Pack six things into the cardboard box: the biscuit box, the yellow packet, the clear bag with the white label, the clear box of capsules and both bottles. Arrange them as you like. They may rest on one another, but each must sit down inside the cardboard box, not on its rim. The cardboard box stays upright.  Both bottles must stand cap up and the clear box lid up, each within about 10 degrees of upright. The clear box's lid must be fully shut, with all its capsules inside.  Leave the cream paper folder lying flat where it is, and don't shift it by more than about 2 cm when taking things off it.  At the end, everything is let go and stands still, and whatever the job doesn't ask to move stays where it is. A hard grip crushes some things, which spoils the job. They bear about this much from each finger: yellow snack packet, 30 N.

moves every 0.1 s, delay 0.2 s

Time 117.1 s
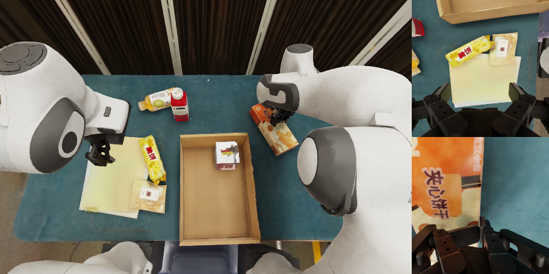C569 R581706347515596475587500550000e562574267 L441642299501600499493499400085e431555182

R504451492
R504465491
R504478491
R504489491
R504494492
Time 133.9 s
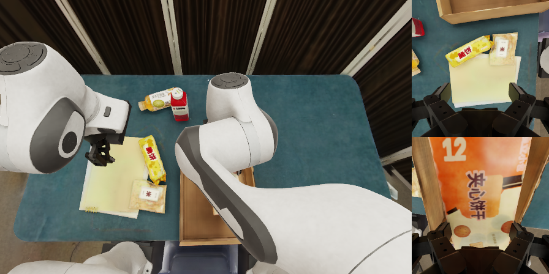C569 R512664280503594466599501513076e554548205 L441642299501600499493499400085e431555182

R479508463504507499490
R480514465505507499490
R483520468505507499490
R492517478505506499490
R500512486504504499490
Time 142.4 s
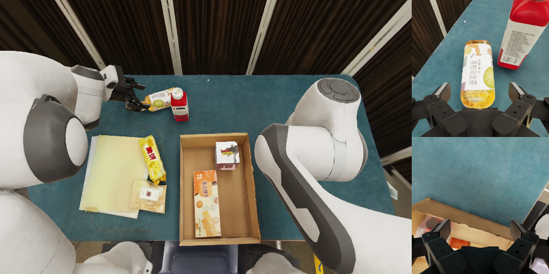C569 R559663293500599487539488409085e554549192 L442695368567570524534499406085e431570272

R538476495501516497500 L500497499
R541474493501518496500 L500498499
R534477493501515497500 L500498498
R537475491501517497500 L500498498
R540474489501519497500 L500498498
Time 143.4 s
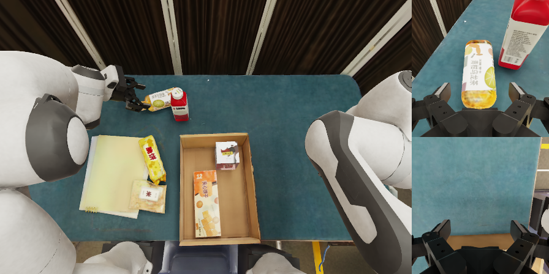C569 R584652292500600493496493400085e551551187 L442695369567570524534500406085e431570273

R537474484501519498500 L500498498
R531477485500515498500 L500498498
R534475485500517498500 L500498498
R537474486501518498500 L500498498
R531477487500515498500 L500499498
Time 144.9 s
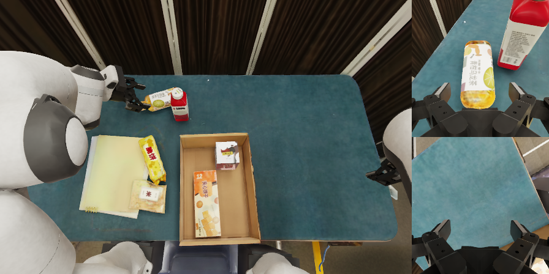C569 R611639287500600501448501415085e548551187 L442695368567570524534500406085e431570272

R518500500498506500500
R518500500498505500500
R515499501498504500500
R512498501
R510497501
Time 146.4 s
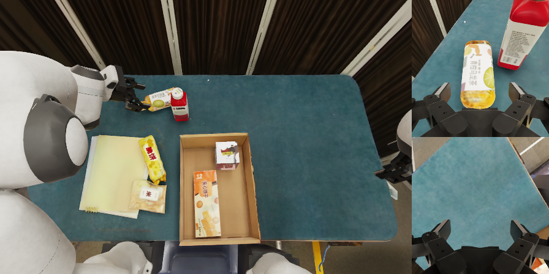C569 R617640287500600499441500419085e550550191 L442695368567570524534500406085e431570272

R499499498
R499499498
hold
hold
hold
hold
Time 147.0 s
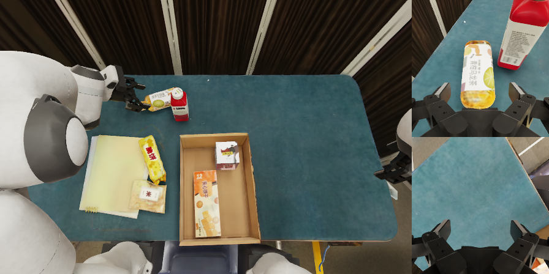C569 R616640287500600499441499419085e549550191 L442695368567570524534500406085e432570272

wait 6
L502508501
L504516502
L507524504
L509531505
L510536506
L510538509
L509537511
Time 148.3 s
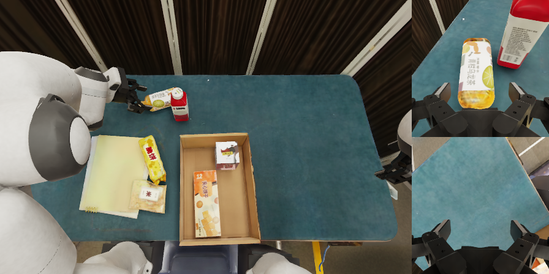C569 R616639287500600499441499419085e549550191 L444699368566571524534499406085e432572274

L509536513
L506528513
L504520512
L502513510
L501508510
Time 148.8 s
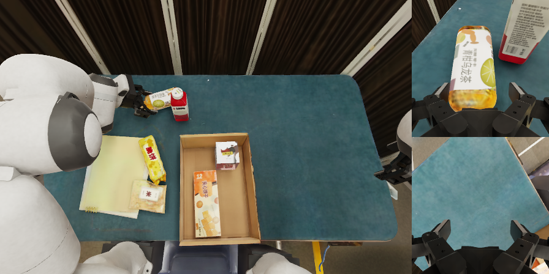C569 R616639287500600499441499419085e549550191 L447709368566571523534499406085e433577279

L501507509
L501507507
L501507504501500499460
L500505502500500499460
L499502501500500499460
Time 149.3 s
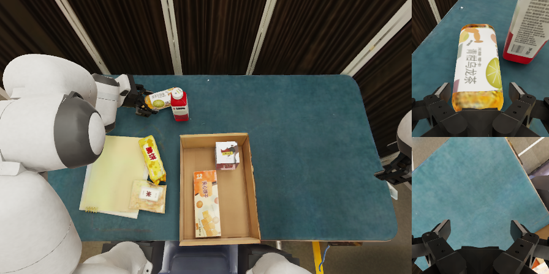C569 R616639287500600499441499419085e549550191 L447710370567571524534500406082e433579280

L499499500500500499460
L500499499500500500460
L500499499500500500460
L500499499500500500460
L500499499500500500460
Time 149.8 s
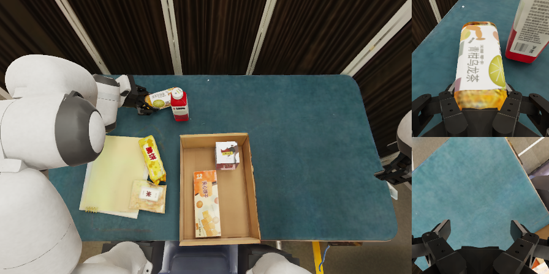C569 R616639287500600499441499419085e549550191 L447711371567570524534500406058e432579281

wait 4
L500490498
L500480498
L500467498
L500453498
L500444498
L501439496
L502449492
L503461487
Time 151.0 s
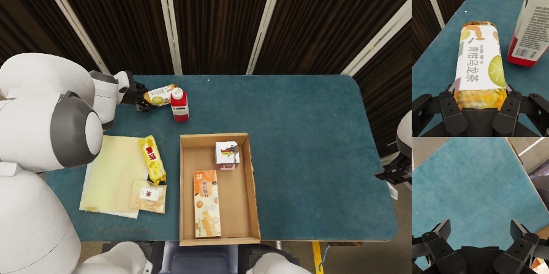C569 R616639287500600499441499419085e549550191 L446704374566571526535502406057e432577279

L504473484497501499490
L504480483497501499490
L504481484497501499490
L504480486497501498490
L503478489
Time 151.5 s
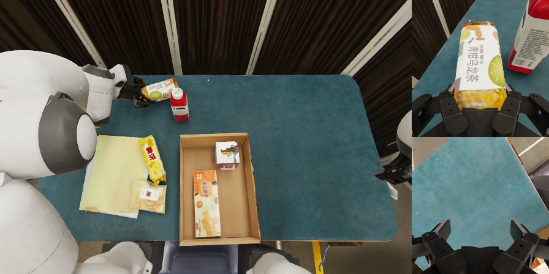C569 R616639287500600499441499419085e549550191 L446700373566571526535502406057e432573276

L502479494
L501484498
L501491500
L501498501
L500503501
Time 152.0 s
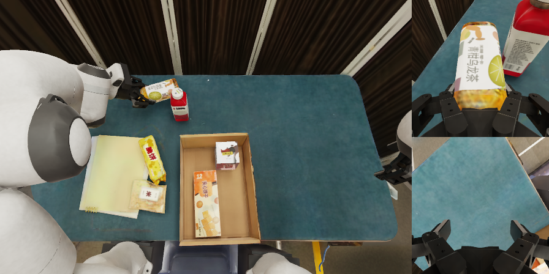C569 R616639287500600499441499419085e549550191 L447694370567570524534499406057e432570273

L500505502
L499505503
L499504503
L499504504
L499488503494498504490
L499471502488496506490
L501453503483494509490
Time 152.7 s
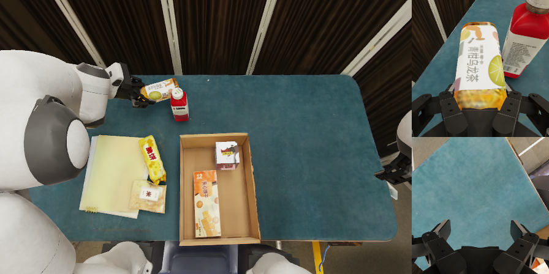C569 R616639287500600499441499419085e549550191 L447694369567571523534498406057e433569271

L504437503482493510490
L506429500482492510490
L506428496482491510490
L507432492482491511490
L508436490482491511490
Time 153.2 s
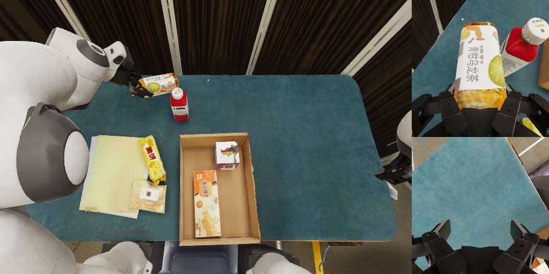C569 R616639287500600499441499419085e549550191 L448676369555583507543479412057e436564264

L511440488482491512490
L514442486482491512490
L518445483483491513490
L521448479483491514490
L526454474484491514490
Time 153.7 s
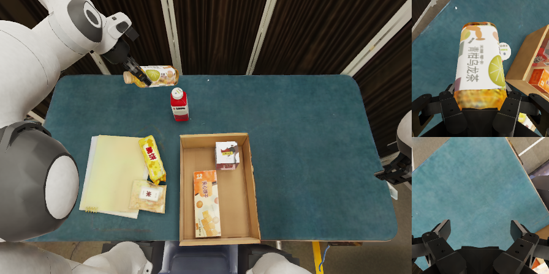C569 R616639287500600499441499419085e549550191 L451654362540591488558465426057e438558256

L529459469484491515490
L531470467486492514490
L531478466487492514490
L526486473491494511490
L526492473491495511490
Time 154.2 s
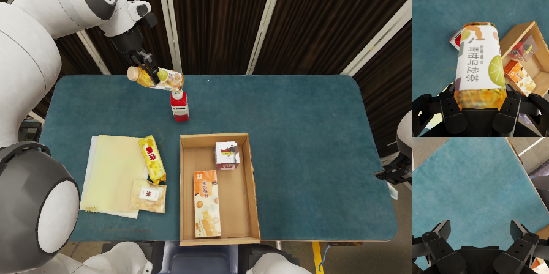C569 R616639287500600499441499419085e549550191 L461641349524592470573462443057e441556252

L527495471491495511490
L524496474492495510490
L527498471492495510490
L528500469491495511490
L525501471492496510490
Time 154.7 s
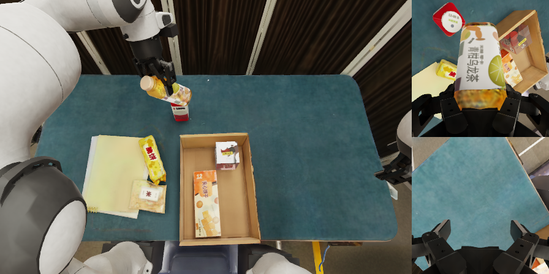C569 R616639287500600499441499419085e549550191 L470641338513590458583467455057e444556250

L527504469491496511490
L528507468491496513490
L524507472492496511490
L526510471492496512490
L527513470491496513490
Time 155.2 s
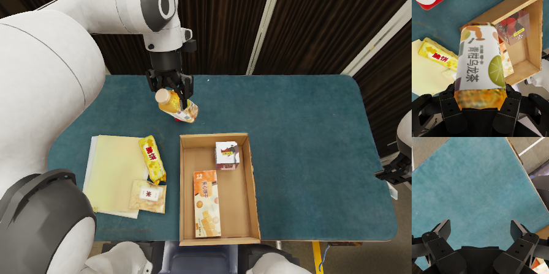C569 R616639287500600499441499419085e549550191 L479641325503585447591476466057e447556249

L524513474492497512490
L526516473491497513490
L527518472490497514490
L524516476491497513490
L522521479491498513490
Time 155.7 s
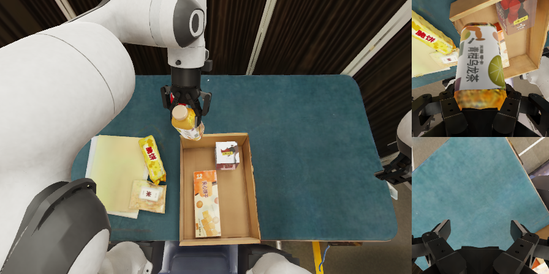C569 R616639287500600499441499419085e549550191 L488645313493578437596489474057e451557250

L521525482492497512490
L516520490494498508490
L512513497496499504490
L509505501
L507499504
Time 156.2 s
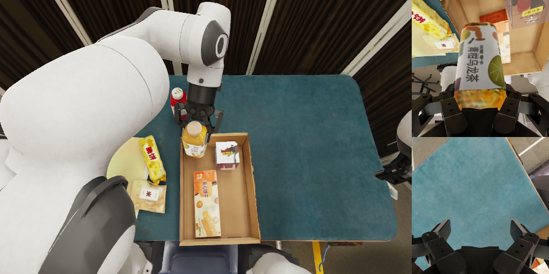C569 R616639287500600499441499419085e549550191 L493653306483570431598502478057e456560253

L508497504
L508497504
L507498503
L506501502
L505518500
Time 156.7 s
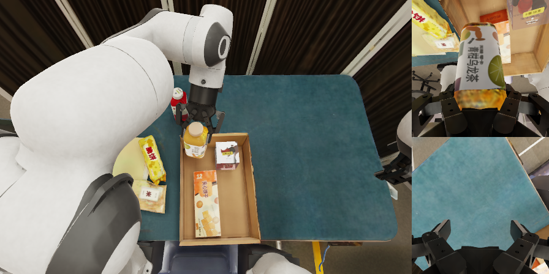C569 R616639287500600499441499419085e549550191 L493652306483570431598502478057e457561254

L503533500
L502532500
L501539500
L500543498
L499542497
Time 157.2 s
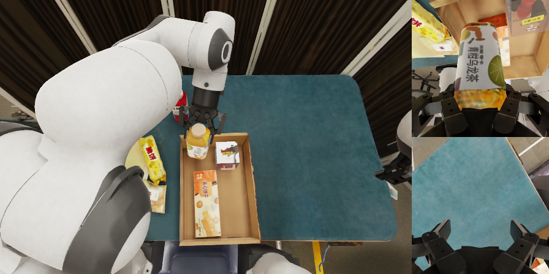C569 R616639287500600499441499419085e549550191 L495660307483569429598503479057e460564258

L498545496
L497543496
L497539496500501497490
L497531496500501497490
L498525496501501497490
